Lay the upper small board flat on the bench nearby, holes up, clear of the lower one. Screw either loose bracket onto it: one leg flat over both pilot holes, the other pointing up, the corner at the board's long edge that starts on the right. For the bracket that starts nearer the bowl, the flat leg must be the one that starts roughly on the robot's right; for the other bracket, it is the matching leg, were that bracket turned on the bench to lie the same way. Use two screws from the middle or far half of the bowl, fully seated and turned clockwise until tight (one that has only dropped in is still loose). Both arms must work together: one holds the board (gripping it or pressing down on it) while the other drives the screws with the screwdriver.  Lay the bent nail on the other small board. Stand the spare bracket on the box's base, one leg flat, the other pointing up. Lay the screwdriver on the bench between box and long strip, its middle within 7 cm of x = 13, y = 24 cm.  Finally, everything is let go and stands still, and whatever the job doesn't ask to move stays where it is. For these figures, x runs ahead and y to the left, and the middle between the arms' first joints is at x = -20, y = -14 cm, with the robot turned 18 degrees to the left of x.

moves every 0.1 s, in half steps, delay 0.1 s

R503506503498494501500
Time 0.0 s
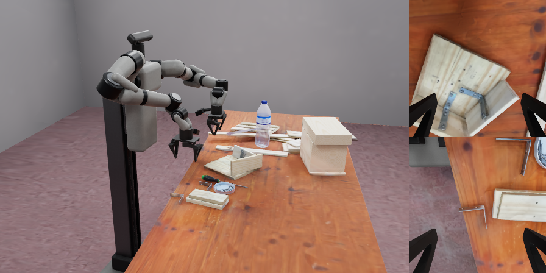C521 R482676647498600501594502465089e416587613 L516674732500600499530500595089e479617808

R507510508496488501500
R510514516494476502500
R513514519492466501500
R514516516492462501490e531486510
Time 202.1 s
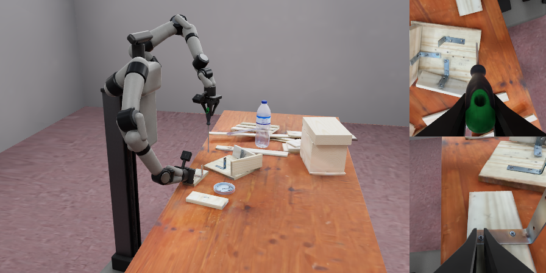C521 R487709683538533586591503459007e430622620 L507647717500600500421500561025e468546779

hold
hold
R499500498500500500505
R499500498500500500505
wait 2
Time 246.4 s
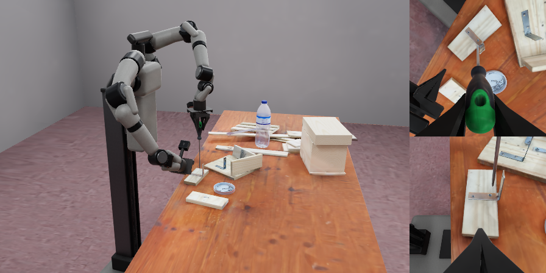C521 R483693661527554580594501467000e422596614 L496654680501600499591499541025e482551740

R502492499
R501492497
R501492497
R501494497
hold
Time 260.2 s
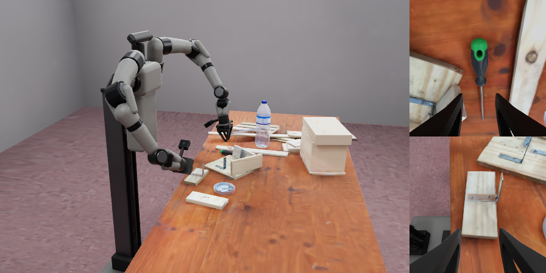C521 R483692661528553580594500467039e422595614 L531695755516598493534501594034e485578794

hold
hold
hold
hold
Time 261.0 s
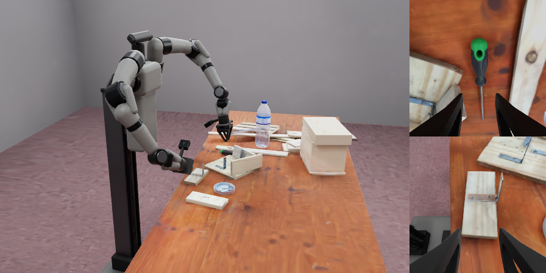C521 R483692661528553580594500467039e422595614 L531695755516598493534501594034e485578794

done
